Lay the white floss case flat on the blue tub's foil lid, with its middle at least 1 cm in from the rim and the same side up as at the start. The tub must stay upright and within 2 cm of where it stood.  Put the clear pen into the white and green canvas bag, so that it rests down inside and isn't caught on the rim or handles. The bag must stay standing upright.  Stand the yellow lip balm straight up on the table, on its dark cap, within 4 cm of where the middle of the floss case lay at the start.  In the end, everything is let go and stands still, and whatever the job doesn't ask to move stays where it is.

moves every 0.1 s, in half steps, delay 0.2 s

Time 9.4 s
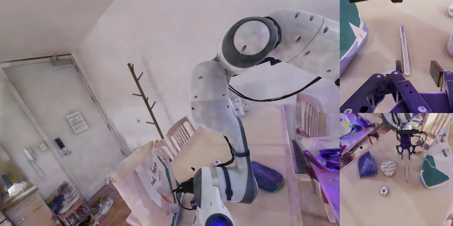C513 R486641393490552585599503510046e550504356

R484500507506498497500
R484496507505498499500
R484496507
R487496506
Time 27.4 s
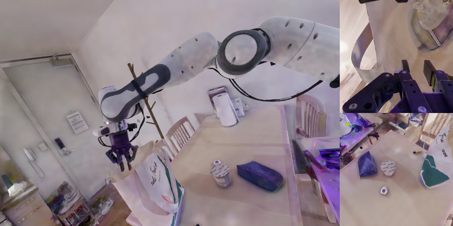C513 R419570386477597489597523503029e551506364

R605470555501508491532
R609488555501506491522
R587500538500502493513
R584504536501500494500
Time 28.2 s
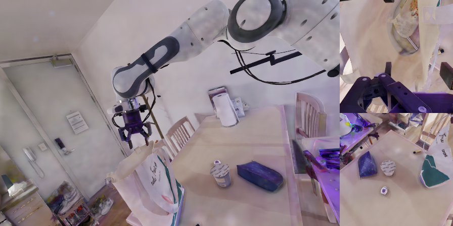C513 R441560399482598491598518498072e567489366

R578514544504502498500
R585520548
R570516539
R571522542503500499500
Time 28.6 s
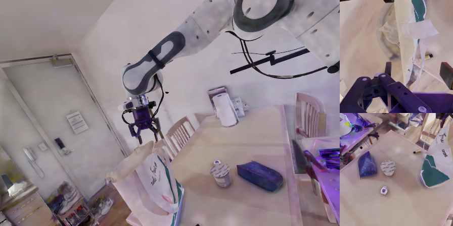C513 R450561405484598492599516496072e572485366

R572526543503502499500
R579532547
R565526539
R567530540503500499500
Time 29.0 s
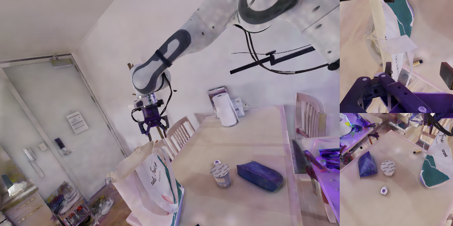C513 R462565412486599493599514495072e577481366

R567534540503502499500
R572540543504502498500
R559532535
R559538537
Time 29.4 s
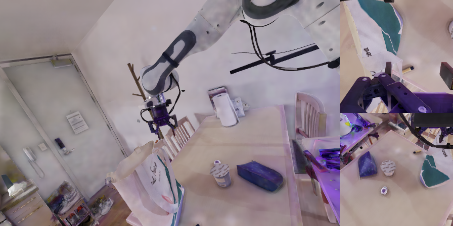C513 R470570417488599493599512494072e581479366

R559542537504500500500
R566550541
R554540534503500499500
R556544535
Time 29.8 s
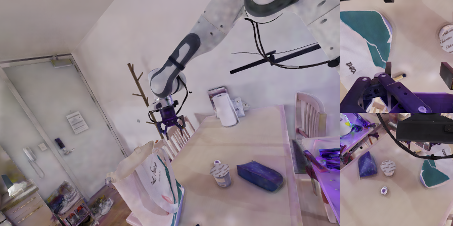C513 R478576423490599494599510493072e583478366

R556546535503502499500
R560554540
R548544533
R548550533504500500500
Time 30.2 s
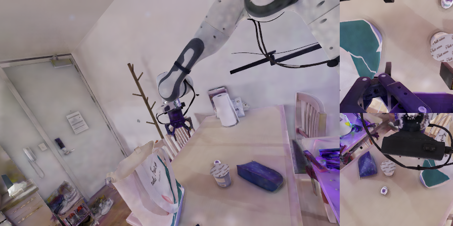C513 R486584428491599494599508491072e585478367

R548554533505500499500
R552564538
R542554534
R542562539505500499500
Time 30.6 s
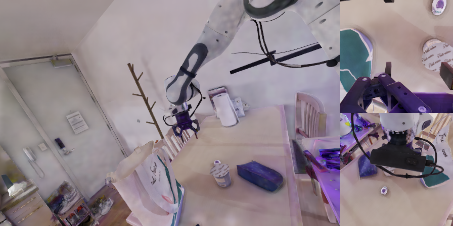C513 R495592432493600495599507489072e586478369

R541568541
R544578543505500496500
R536566538505498496500
R535570539505498496500
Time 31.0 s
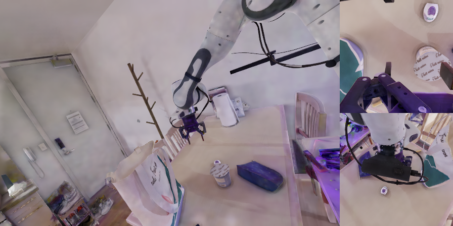C513 R502601436494600495599506487072e585479371

R534574541506498497500
R537584543506498497500
R531570537506498497500
R530576536506498497500
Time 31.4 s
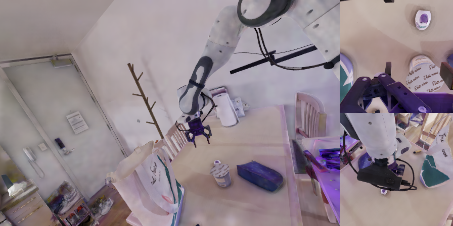C513 R508610440496600496599504486072e584482374

R530578536506498497500
R530582536506498497500
R525572533505498496500
R519566530505496496500
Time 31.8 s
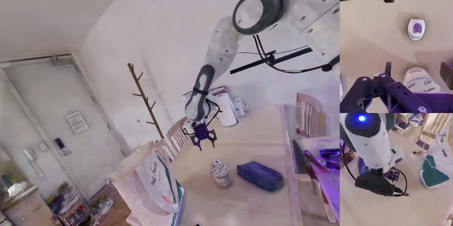C513 R512619442497600497599502485072e582485378

R513556529505496499500
R509548528505496499500
R507542527505496499500
R505538526505496499500
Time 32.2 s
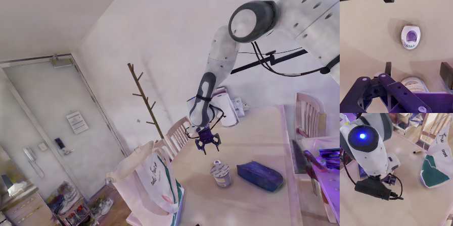C513 R516628444499600497599501484072e580488381

R504532525
R502530524
R500528523
R500528523
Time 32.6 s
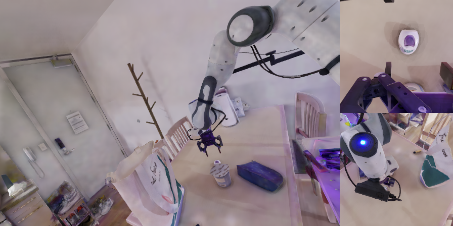C513 R517632445499600498599500484072e579490383

R500528523
R500524523
R497518524
R496514523
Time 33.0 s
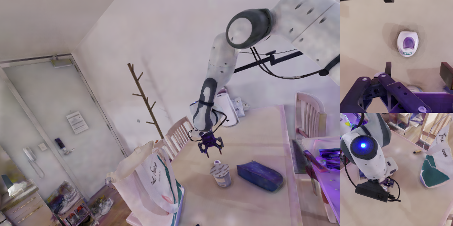C513 R518635445500600498599500483072e578491384

R496510523
R494510522
R494510522
R495510520
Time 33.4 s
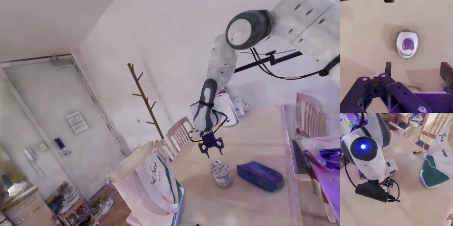C513 R518636445500600498599500483072e578492384

R496508514
R498506508
R498502503
hold
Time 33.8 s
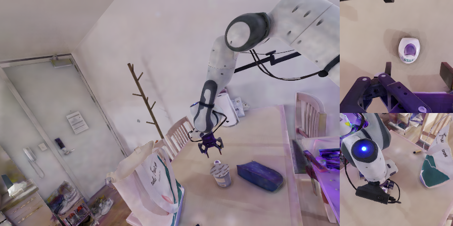C513 R518637448500600500599500485072e578493385

hold
R499496497
R502498497
R502498497
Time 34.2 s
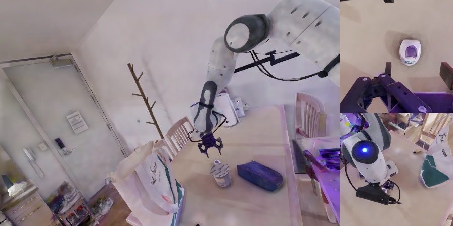C513 R517637448500600500599500486072e577494386

R502498497
R502498497
R502498497
R502498497
R502498497
R502498497
R502498497
R502498497
R502498497
R502498497
R500508496498502499500
R500516496499504497500
R499536497
R498556499501506498500
R496572500500506500500
R492582505502508501500
R491576507503508499500
R488566512503506499500
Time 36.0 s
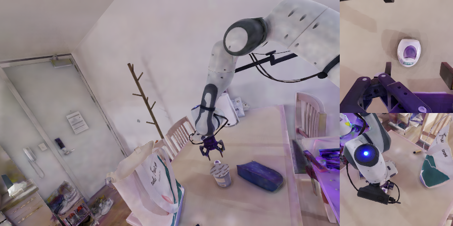C513 R518643447500600499599500485072e576496387

R486548515503506499500
R485534517503506499500
R485522517503506499500
R485516517503506499500
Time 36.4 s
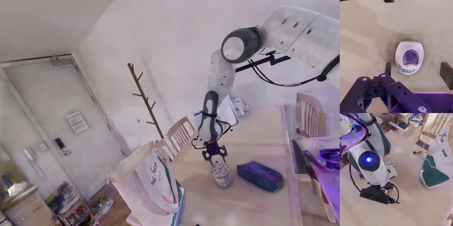C513 R519651446500600498599500485072e574501390

R488512516503506499500
R489512514
R490512513503504499460
R490512513503504499460
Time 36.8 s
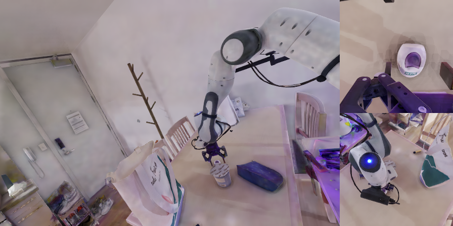C513 R518651447500600499599500484072e573502391

R491512511503504499460
R493510508503502499460
R495506504503502499460
R496504502500500500460
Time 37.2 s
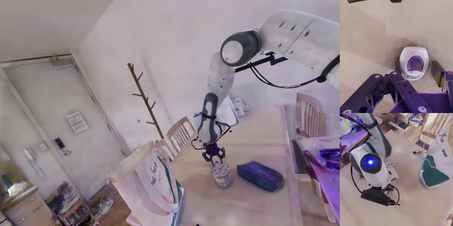C513 R517653448500600499598500483040e572503391

R500504500500500500460
R500504500500500500460
hold
hold
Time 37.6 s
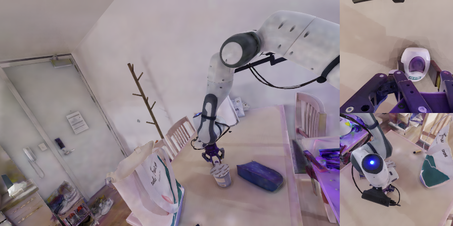C513 R517653448500600500598500482040e572502390

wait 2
R501492498
R501482498
R502454492
R505428487
R509392468
R514362448
R522350411
R525380415
R529386396
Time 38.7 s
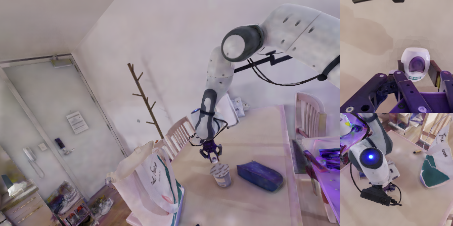C513 R515643448499600502598501482040e574498387

R529412389
R526426381
R522436381
R518454383
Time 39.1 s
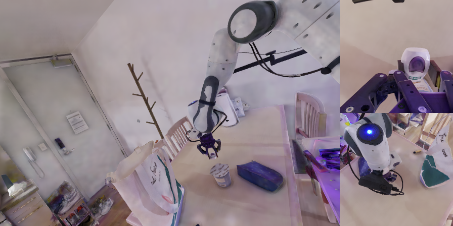C513 R514630436499600501598501482040e579487378

R517468394
R517478405
R518482434
R516488449
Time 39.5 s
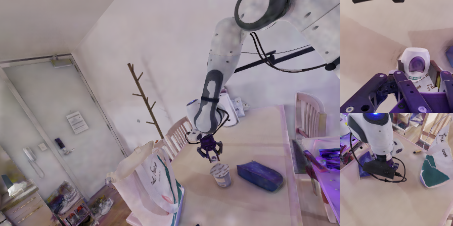C513 R513627422500600500598500482040e580482372

R515494460
R514496462
R511496462
R509500468
